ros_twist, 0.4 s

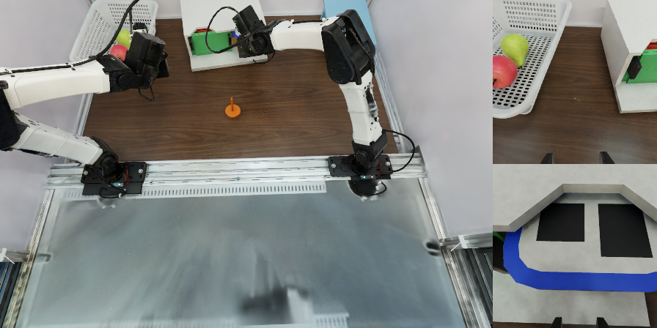R 463 -52 84, 71 13 -69, 18 -98 -1, 22. L 317 255 171, 85 12 -51, 13 -99 -2, 30. Camera -291 -23 746, 39 -1 -92, -3 -100 0

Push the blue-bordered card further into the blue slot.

right_twist: {linear: {x: 0.010, y: 0.005, z: -0.009}, angular: {x: -0.01, y: -0.01, z: 0.02}}
right_gripper: {position: 0.021}
left_twist: {linear: {x: 0.000, y: 0.000, z: 0.000}, angular: {x: 0.00, y: 0.00, z: 0.00}}
left_gripper: {position: 0.030}
